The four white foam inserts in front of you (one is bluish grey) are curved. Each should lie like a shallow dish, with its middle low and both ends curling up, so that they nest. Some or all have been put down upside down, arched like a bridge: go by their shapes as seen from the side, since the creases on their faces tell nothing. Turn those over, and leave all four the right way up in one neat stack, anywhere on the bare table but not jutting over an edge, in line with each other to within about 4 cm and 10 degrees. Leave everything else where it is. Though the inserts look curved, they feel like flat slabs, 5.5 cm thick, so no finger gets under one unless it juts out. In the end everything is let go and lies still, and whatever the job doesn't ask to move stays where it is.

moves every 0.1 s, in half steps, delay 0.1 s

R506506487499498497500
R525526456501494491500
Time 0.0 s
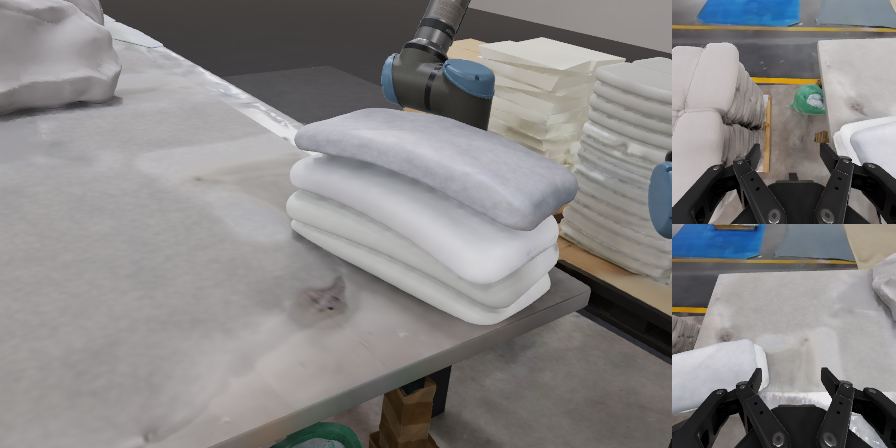C526 R490538573459587472444500583088 L610540404463589473442501581088

R555554412502490482500
R590580375505484475500
R626598358510482468500
R660610358517480465500
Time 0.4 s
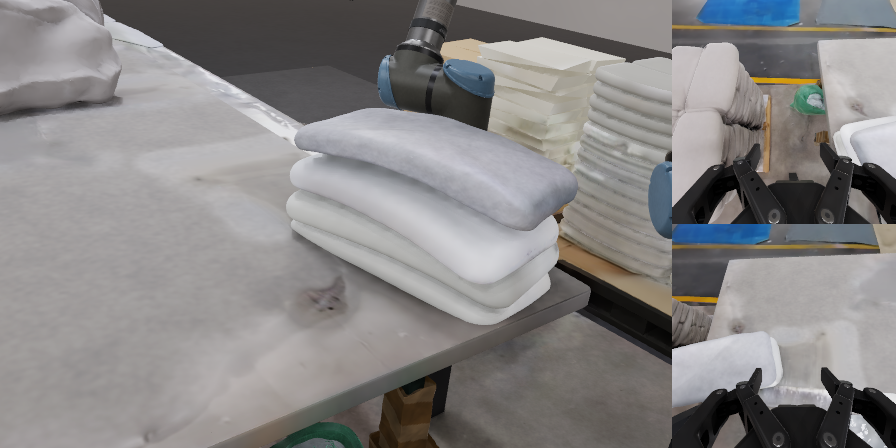C526 R501548556471591471438505579088 L610540404463589473442501581088

R686616373523480467500
R701614398526480472500
R704608429530482477500
R691596458530486484500
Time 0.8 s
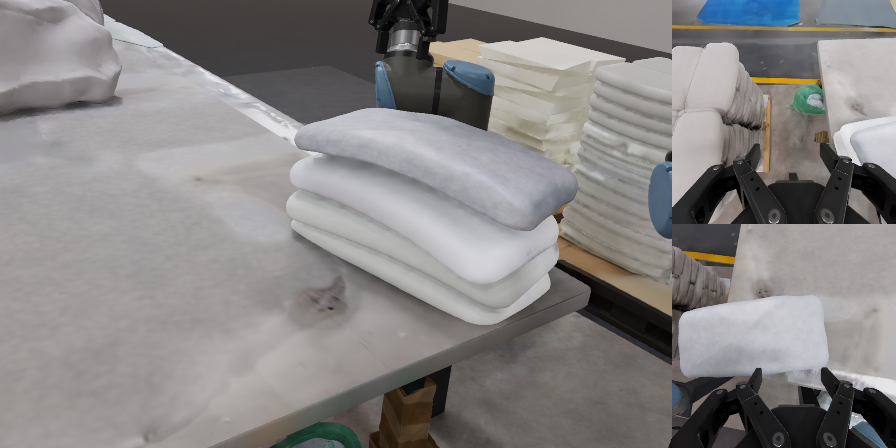C526 R535569535493598483430508571088 L610540404463589473442501581088

R664580484528488490500
R625560498521492495500
R577538504514494497500
R534518504506498499500
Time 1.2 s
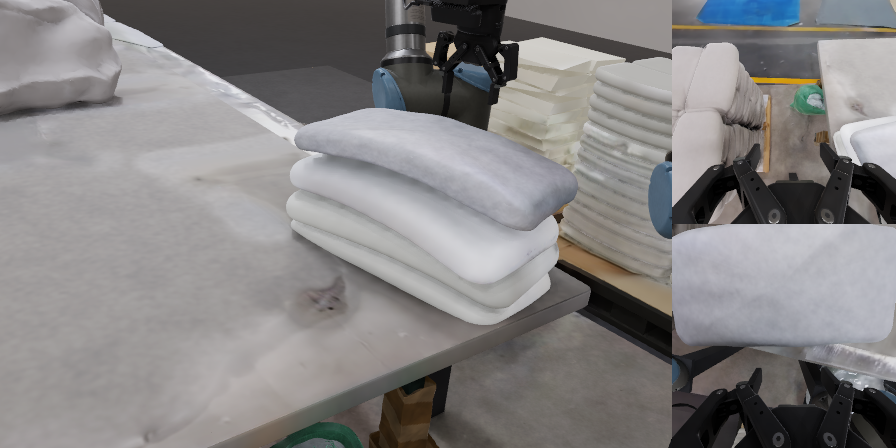C526 R562582531500600498426501567088 L610540404463589473442501581088

R509504501
hold
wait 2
R499512497
R498522496
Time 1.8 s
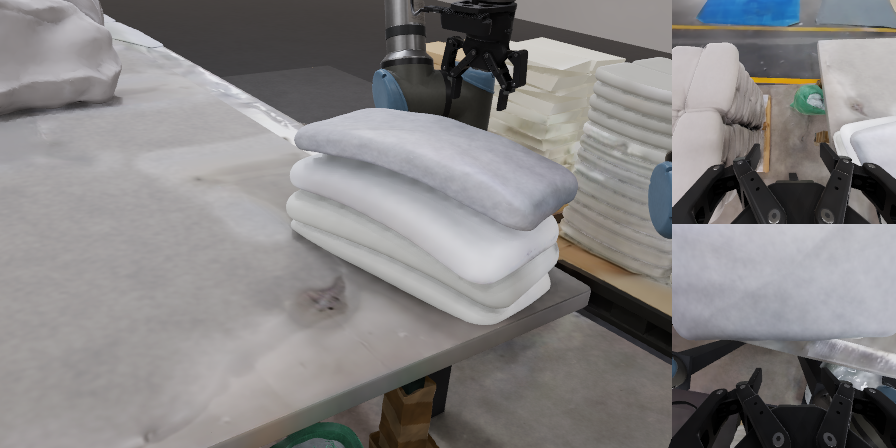C526 R565584531500600500425500566088 L610540404463589473442501581088

R495534494
R496528495
R496528495
R496528495
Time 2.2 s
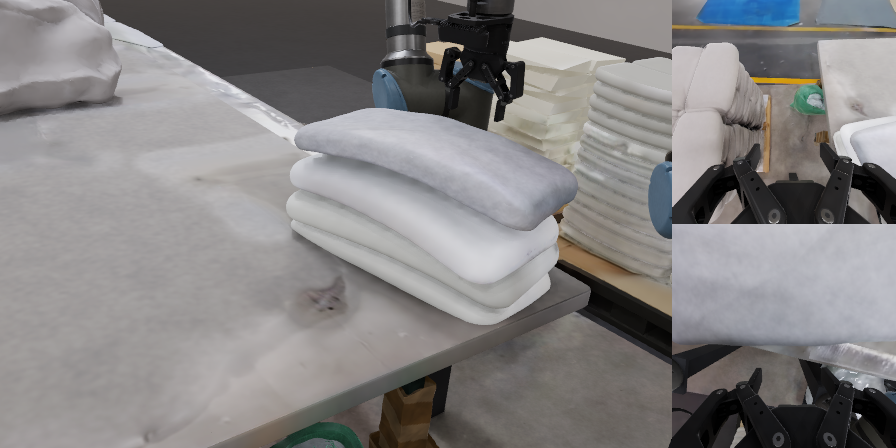C526 R564588531500600500425500566088 L610540404463589473442501581088

R495534494
R496528495
R493526493
R489524488
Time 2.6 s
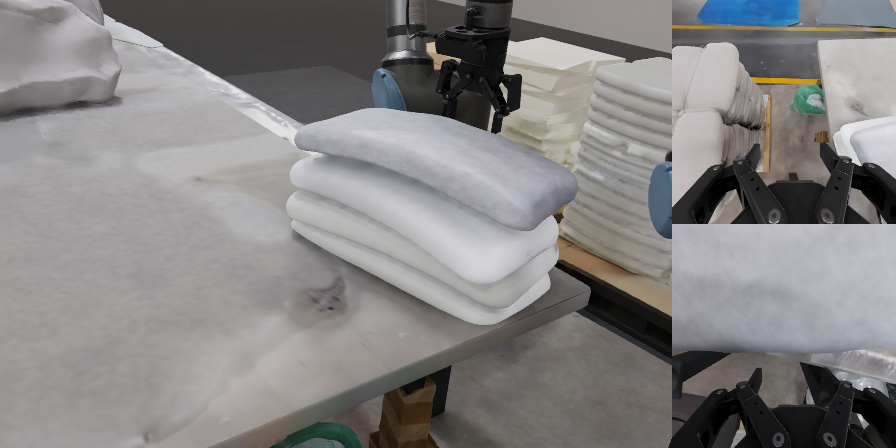C526 R564594529500600500425500566088 L610540404463589473442501581088

R486528485
R491520489
R487512487
R482504480
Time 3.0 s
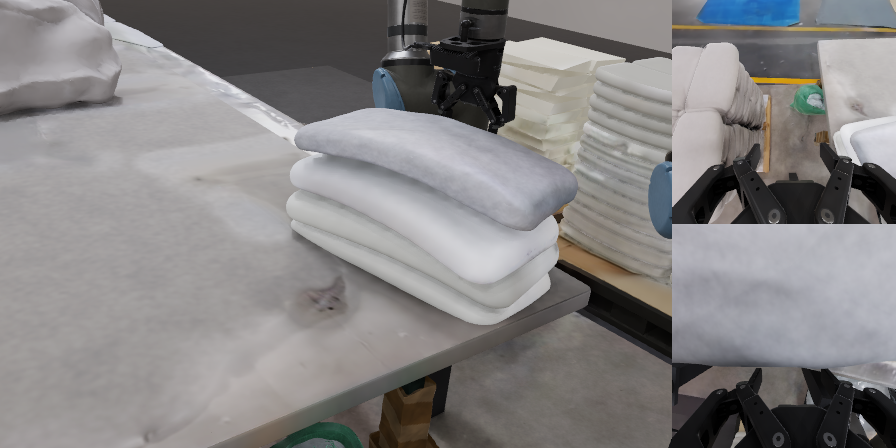C526 R562598527500600500425500566088 L610540404463589473442501581088

R476502474
R481500478
R483500479
R481500478
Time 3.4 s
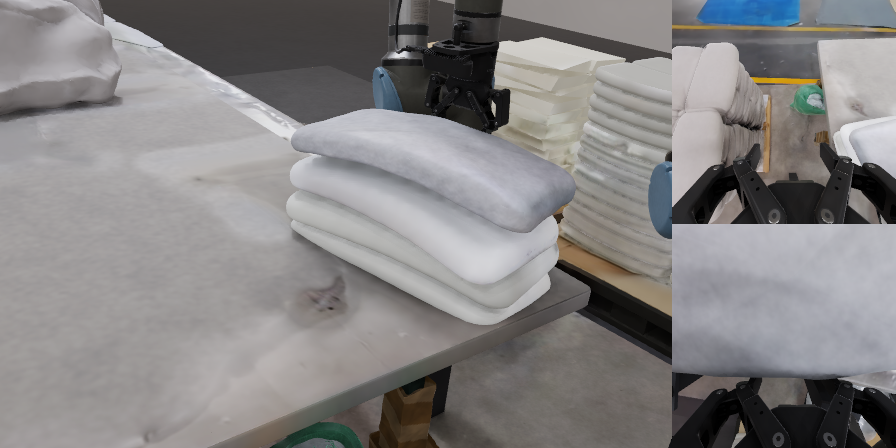C526 R558598524500600500425500566088 L610540404463589473442501581088

R478500473
R481500478
R481500478
R481500478
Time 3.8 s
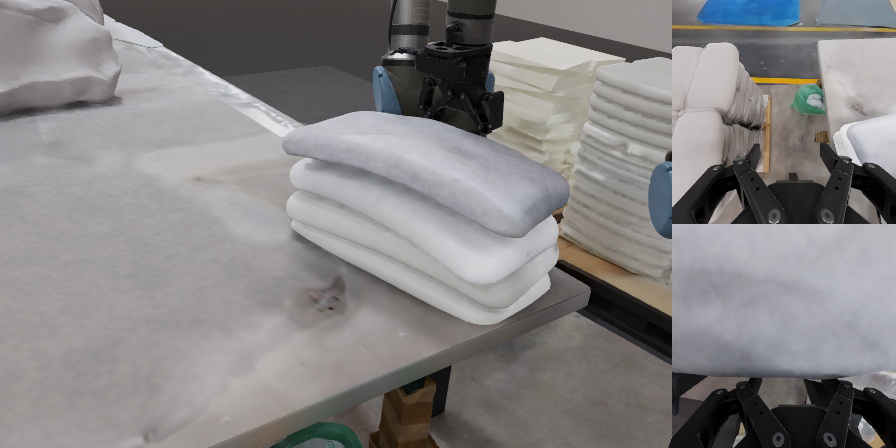C526 R555598520500600500425500566088 L610540404463589473442501581088

R478498473
R481498478
R481500478
R480500476
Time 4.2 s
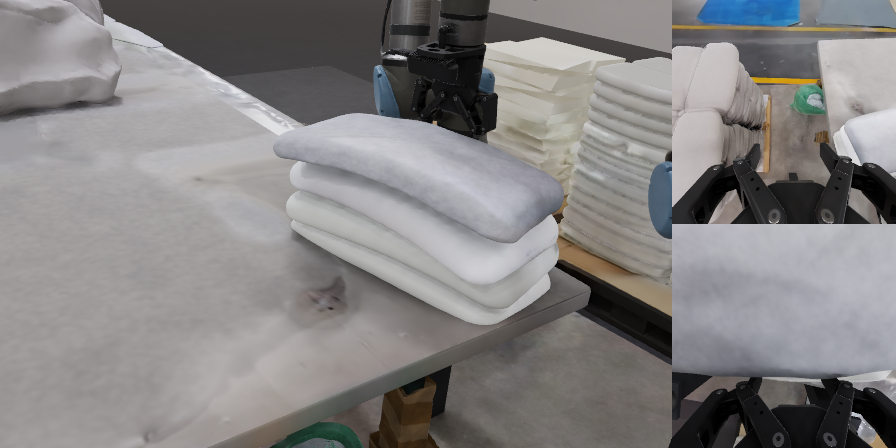C526 R551598515500600500425500566088 L610540404463589473442501581088

R476500474
R481500478
R493490493
R505478503
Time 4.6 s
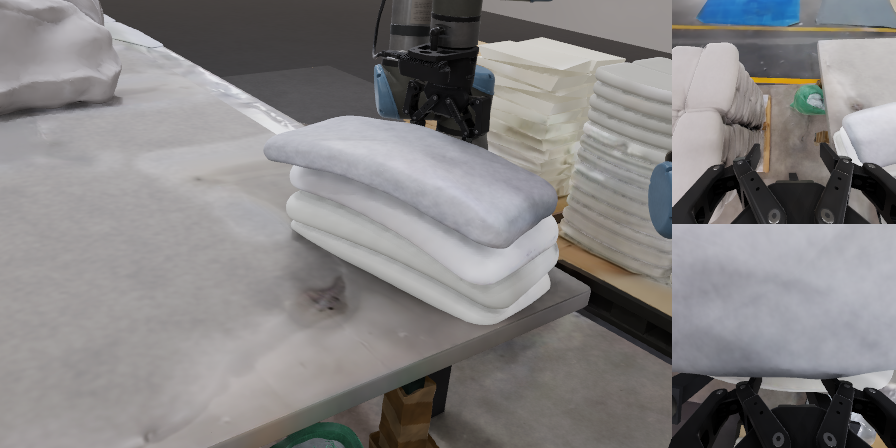C526 R548598512500600500425500566088 L610540404463589473442501581088

R511470512
R510474510
R505474506
R503470502
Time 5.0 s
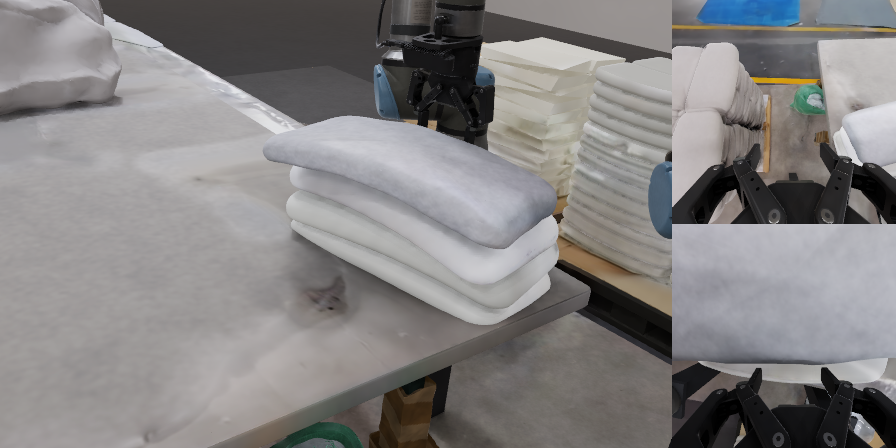C526 R549594513500600500425500566088 L610540404463589473442501581088

R502466501
R502470501
R500470500
R500468500
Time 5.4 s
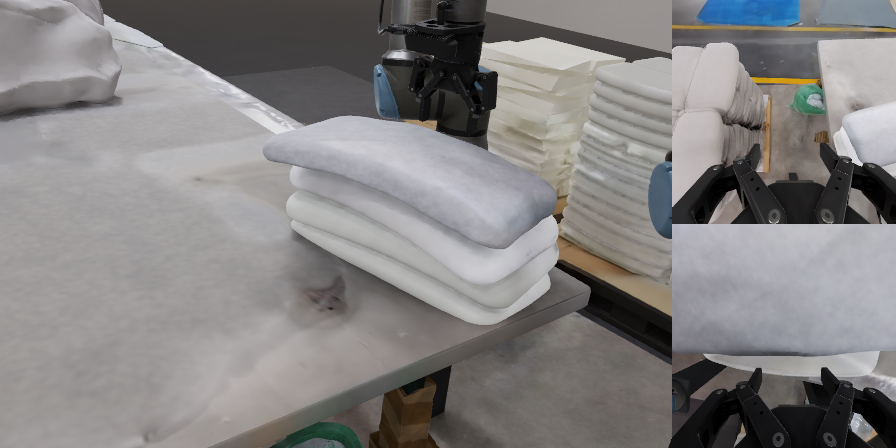C526 R550589514500600500425500566088 L610540404463589473442501581088

R500464500
R500470500
R499482497
R499494497
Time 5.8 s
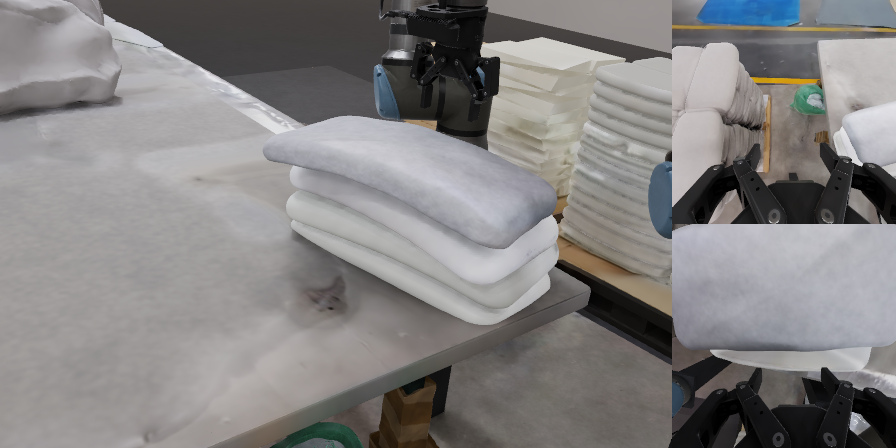C526 R550583514500600500425500566088 L610540404463589473442501581088

hold
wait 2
R486488517500502500500
R447460563500514500500
R404426633500530500500
